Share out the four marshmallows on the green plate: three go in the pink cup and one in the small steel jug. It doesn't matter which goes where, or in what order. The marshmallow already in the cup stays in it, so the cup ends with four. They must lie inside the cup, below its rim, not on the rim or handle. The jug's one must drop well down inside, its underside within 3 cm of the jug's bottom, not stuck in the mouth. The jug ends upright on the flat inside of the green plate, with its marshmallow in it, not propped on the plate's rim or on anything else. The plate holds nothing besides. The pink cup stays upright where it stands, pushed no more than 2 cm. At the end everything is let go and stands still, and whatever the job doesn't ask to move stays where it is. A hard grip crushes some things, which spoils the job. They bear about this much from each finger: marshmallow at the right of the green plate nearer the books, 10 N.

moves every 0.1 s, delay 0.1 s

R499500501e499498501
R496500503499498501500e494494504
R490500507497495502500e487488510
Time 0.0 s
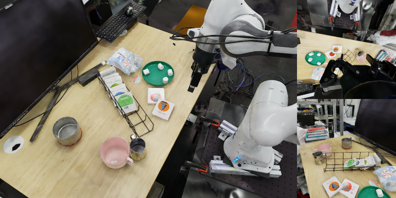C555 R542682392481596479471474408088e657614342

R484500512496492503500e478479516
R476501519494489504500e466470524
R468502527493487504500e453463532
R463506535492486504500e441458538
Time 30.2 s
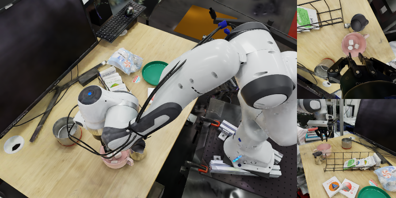C555 R459726351501600500535500406035e564605348

R504501498
R501499499
R500498499
R500497500
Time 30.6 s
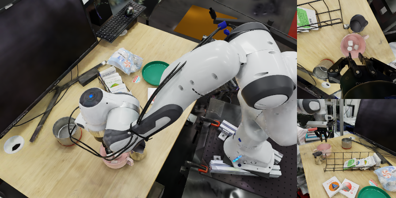C555 R460727350501600500535500406035e565605348

R501497500
R501498500
hold
hold
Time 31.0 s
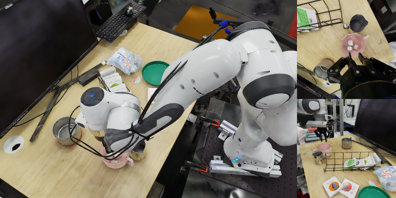C555 R460726350500600500535500406035e565604348

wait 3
R499501508e499501502
R499501530500502500500e498500507
R501501564500503500500e497500516
R507502602500504499500e497499527
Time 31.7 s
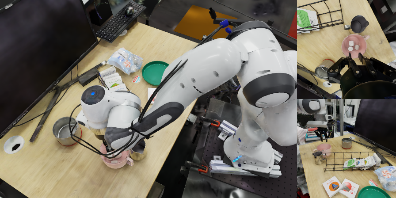C555 R460727356500600501532501405035e565604351

R518502636500505499500e498499536
R516501604499503500500e499499528
R529500614499503500500e503498532
R544500623498504500500e507498535
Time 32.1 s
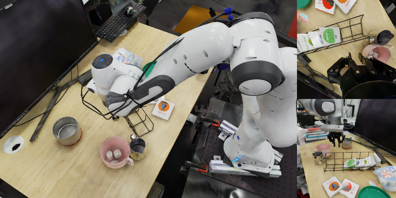C555 R467727394501600502525502403035e565604360

R565501645498505501500e511497542
R554500610498503501500e510498532
R568499608498504501500e514497533
R578499602497504502500e518497532
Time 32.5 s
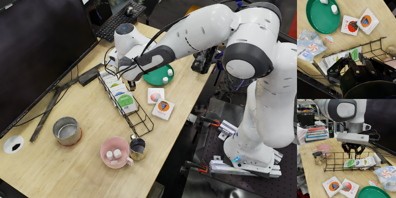C555 R487727435502600502518502402035e568603371

R595500606497505502500e521497534
R572500576498503503500e517498525
R573500565498503503500e518498522
R566499551498502504500e517498518
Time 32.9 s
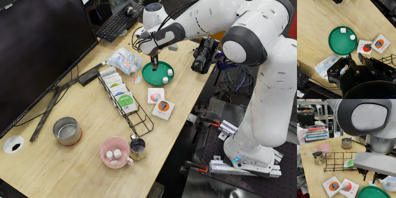C555 R512728462503600502511501401035e573603378

R562500544498502503500e516498516
R549500533498501503500e513499513
R526500517498500503500e508499507
R506499505498499504500
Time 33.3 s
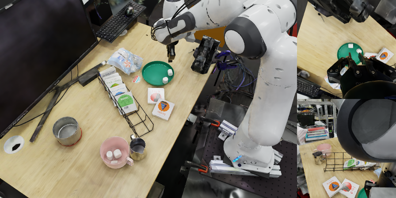C555 R534728476503600501507501400035e577602383

R495500499499498504500
R493500498499498503500
R493500498499498503500
R494499498499498503500
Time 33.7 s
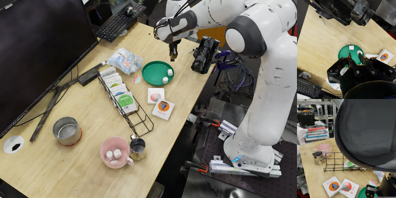C555 R534728476503600501507501400035e578602383

R495499499499498503500
R497499500
hold
hold
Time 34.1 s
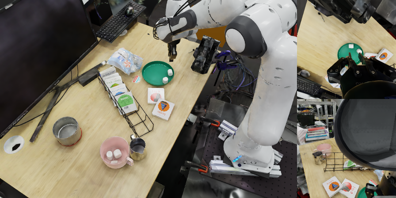C555 R532728475500600500509500400035e578602383

hold
hold
hold
hold
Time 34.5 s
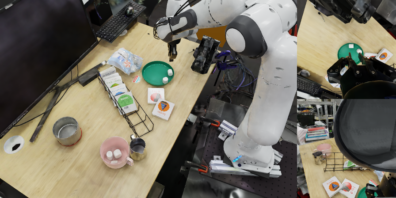C555 R532728476500600500509500400035e578602383

hold
R499510503501500500508
R498519506502500501508
R499530506502500500507
R501538505
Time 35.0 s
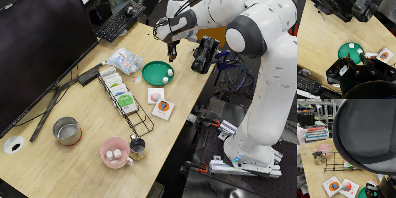C555 R531730476498600501509502400043e577603384

R501542505
R501542505
R501538505
R501534505
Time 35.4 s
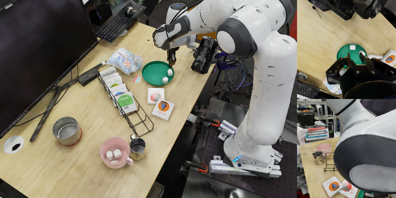C555 R532739476498600502508502400043e572606387

R501531505
R500530505
R500530505
R500531505
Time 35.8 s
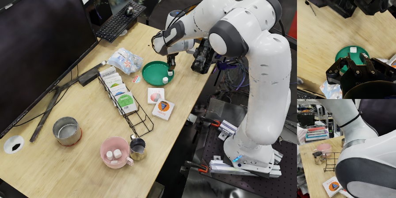C555 R532748476498600502508502400043e568609390

R500531506
R499530506
R499522506500500498479
R498514507500500499479
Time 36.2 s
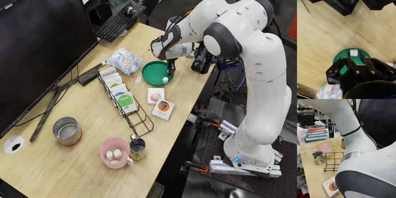C555 R533755475498600502508502400042e565612393

R497508508501500499482
R497505508501499499492
R497505507
R497505506
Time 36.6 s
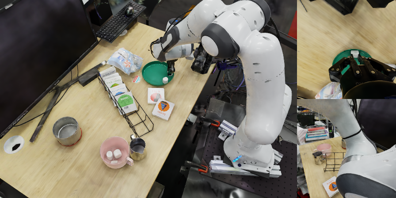C555 R533757476499600502508502400022e564613394

R498505505
R499504504
R500503502
hold
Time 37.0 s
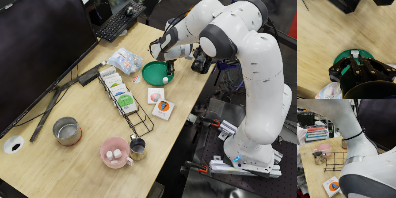C555 R532758477499600502509502400022e563615394

hold
R496491493497500499500
R491483487495500499500
R490462487495500499500
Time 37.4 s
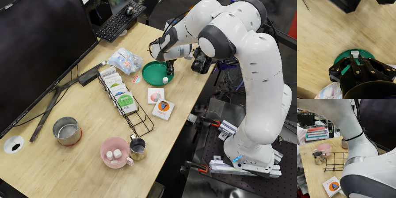C555 R531758477500600501510501400022e563614394

R492442489497501499500
R498425491498502499500
R502415491498503499500
R504437492499503500500
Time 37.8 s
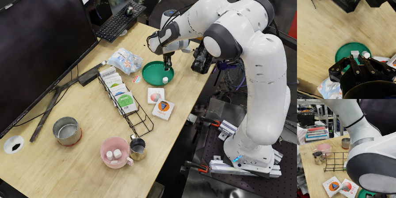C555 R527745477500600500511499401022e566611390

R505462494501503500500
R506485493
R508498491500503498500
R508501490499503497500
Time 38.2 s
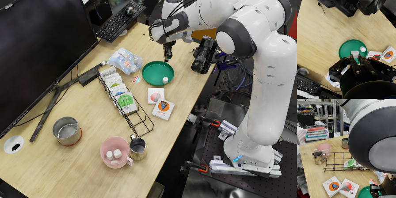C555 R527732478498600501511501401022e572605386

R507500491499503498500
R506499492500502498500
R506499493500502498500
R506498493
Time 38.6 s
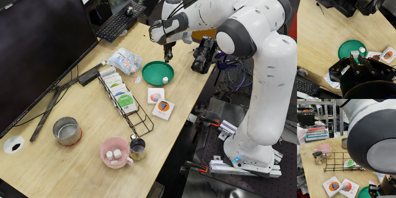C555 R527733477499600500510500401022e572605386

R504497494
R502496496
R501496497
R501497499
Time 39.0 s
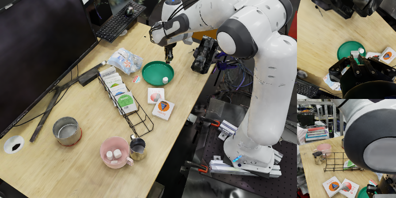C555 R528733476500600500509500400022e573605385

hold
hold
hold
hold
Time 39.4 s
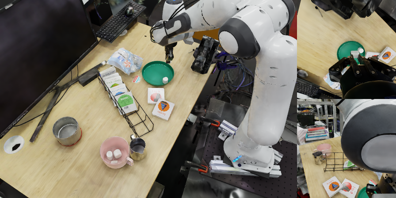C555 R529732476500600500509500400022e574604385

hold
R496495491499502499500
R493490481498503499500
R489484469498505499500
R487479460498506499500
R491483468499505500500
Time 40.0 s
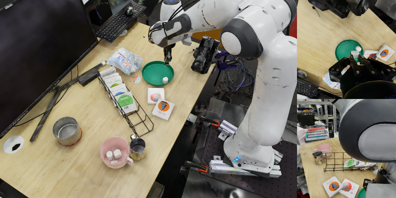C555 R525730470502600499505499400022e576603382

R491485466499505500500
R491488464499506500500
R487491460500507501500
R483492457500508501500
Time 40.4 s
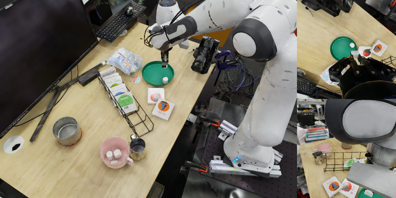C555 R522726461502600499501499400022e580600378

R480494456501508502500
R479496457501507502500
R478497458502507503500
R478498459502507503500
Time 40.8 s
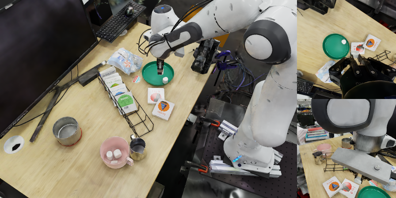C555 R516725448502600499493499400022e584598374

R478498458502508503500
R478497458502508503500
R478497458501508502500
R478498458501507502500
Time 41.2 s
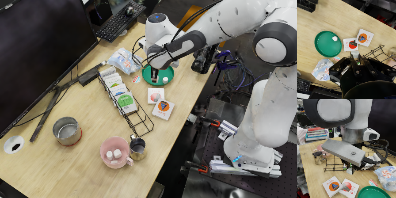C555 R508724433500600500485500401022e587596371

R478498458501507502500
R479499458501507502500
R479499458501508502500
R479499458501508502500
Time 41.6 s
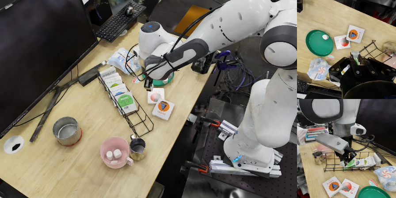C555 R502724422500600500479500402022e588596368

R479499458501508502500
R479499458500507502500
R480500457500507502500
R480500457500507501500
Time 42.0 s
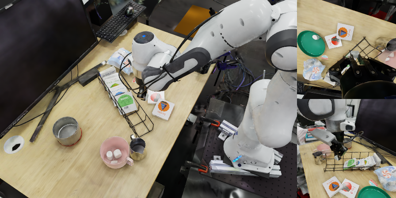C555 R495724407499600500471500404022e588595366

R480501457500508501500
R480501457500508501500
R479501457500508501500
R478501457500508501500
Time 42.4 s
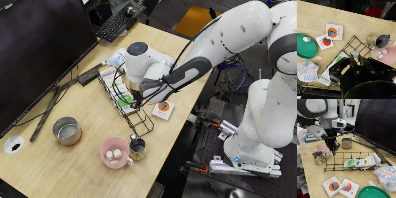C555 R491724394499600500465500406022e587595364

R477501458500508500500
R476501458500508500500
R476502458500508499500
R476504458499508498500
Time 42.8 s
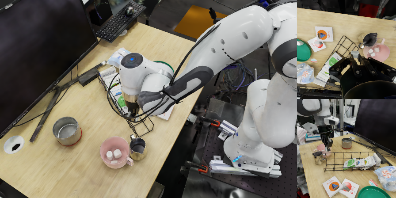C555 R485723379498600501458500409022e586596361

R476505458499508498500
R477506458499508497500
R477506457499508496500
R478506456499508496500
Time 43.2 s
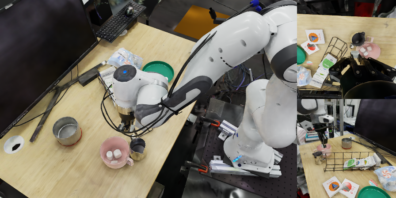C555 R481723368498600501452500412022e583596359

R476509455499508496500
R474512456499509497500
R471522462499507499500
R469531468499506501500
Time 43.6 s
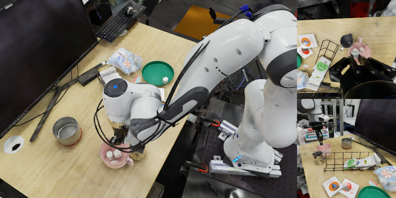C555 R475724355499600501446501416022e578598357

R473528479499504502500
R479537487499503501500
R485543493
R488540495
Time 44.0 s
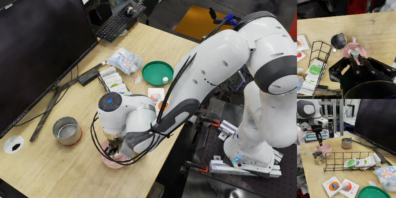C555 R470733349498600502443500418022e570601355

R490536495
R490533495
R490532495
R491528495
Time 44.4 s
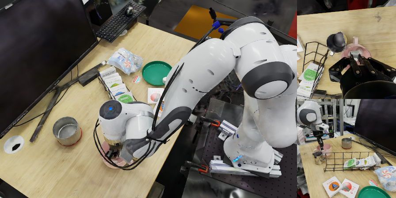C555 R470743350498600502443501418022e564604354

R491525494
R491518494
R491513494
R491508494497501501511
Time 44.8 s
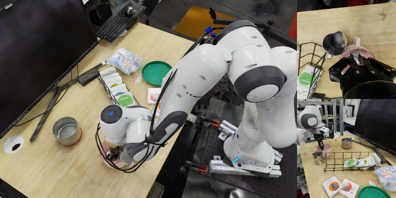C555 R470747350499600502444501417022e561606353

R492506494497501500511
R493505494497501500509
R493505495
R499499497498500498500
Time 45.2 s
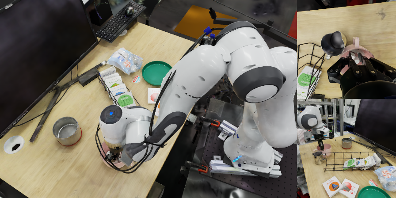C555 R469748349498600502443500418033e560607353

R505493498499500496500
R506473498499500495500
R505453498499500496500
R503437498
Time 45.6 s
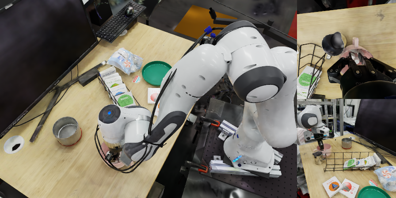C555 R470744349501600501443502418033e563605354

R504430499
R502450500499500500500
R500472501
R501492501
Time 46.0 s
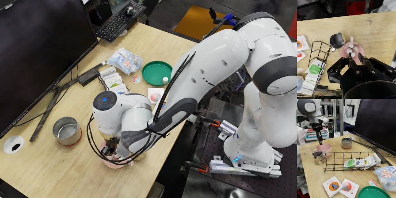C555 R469727348499600500443500418033e571601355

R502503502
R503505502
R503504502
R502504502
R502503502
R501503501
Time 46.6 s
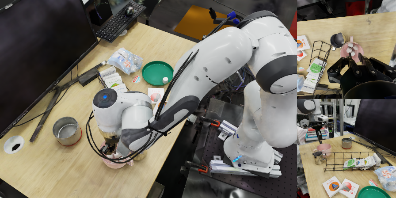C555 R469726348500600500442500418033e572600355

hold
hold
hold
R498499499
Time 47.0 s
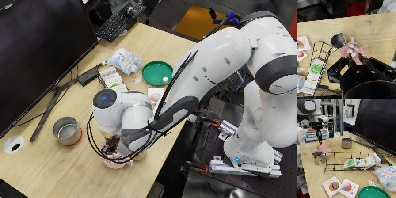C555 R470727349501600500442501418033e572600355

R498499499
hold
hold
hold
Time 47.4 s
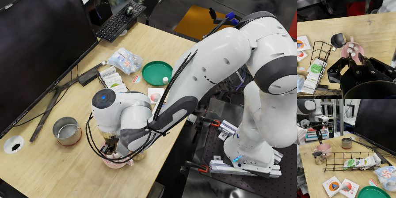C555 R469727348501600500442501418033e571601355

hold
R500500506e502499502
R500500523500501501500e502499506
R501501549500504501500e502499512
R503501579500506501500e503498520
R510502606500508501500e505498526
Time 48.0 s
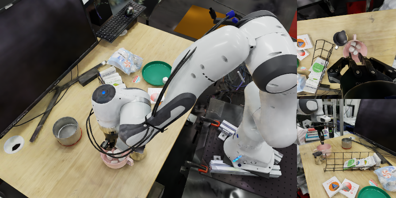C555 R469727359501600501440501420033e571601358

R521502626500509501500e508497531
R535503636499510501500e512497533
R549502639499511501500e516496534
R562502635499511501500e520496532
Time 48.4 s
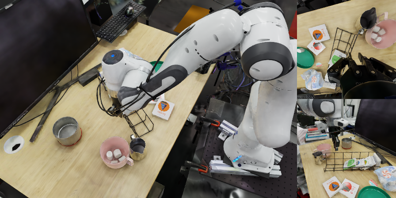C555 R475727396502600501433502426033e572601366

R573501627500511502500e524496530
R581500614500511502500e527495526
R584499599500510503500e528495521
R583498582501509503500e528495515
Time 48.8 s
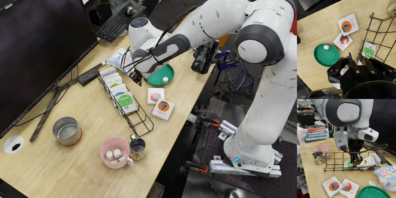C555 R502728443503600499423502436033e578600378

R574498564501507503500e526494510
R559497544502506503500e522495504
R539497524502504503500e517495499
R518497507502501503500e512495495
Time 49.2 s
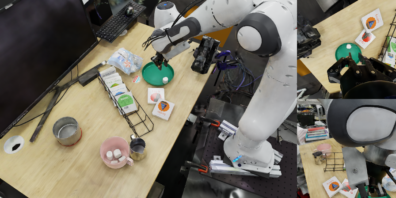C555 R524728463503600498418501443033e583600383

R505497497502500503500
R500497494502500503500
R500497494502500503500
R501497495502500503500
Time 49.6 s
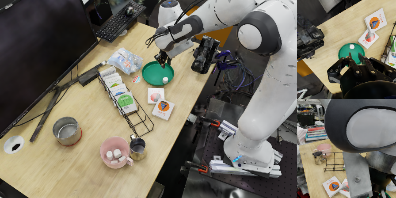C555 R525728463503600498418501443033e584600383

R502497495502500503500
R502497496
R502497497
R502498498
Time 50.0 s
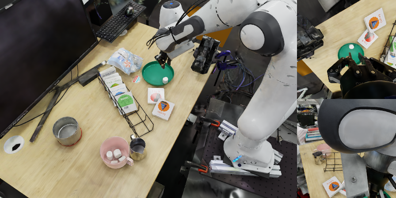C555 R525728462500600500418500443033e585599382

hold
hold
R499501501
R498501502
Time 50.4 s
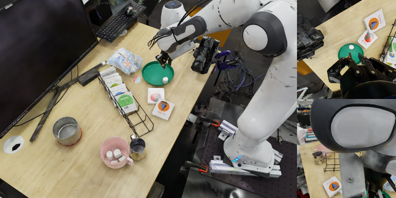C555 R526727462500600500418500443033e586599381

R498501502
R499501502
R499501502
R499501502
R499501502
R499501502
R499501502
R499501502
R499501502
R499501502
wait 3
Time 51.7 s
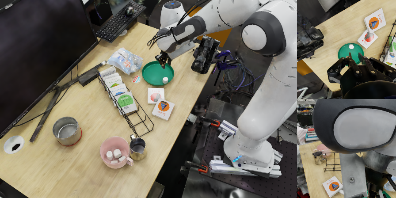C555 R525728462500600500418500443033e586599381

hold
hold
R499509501501500500511
R497519503502500501511
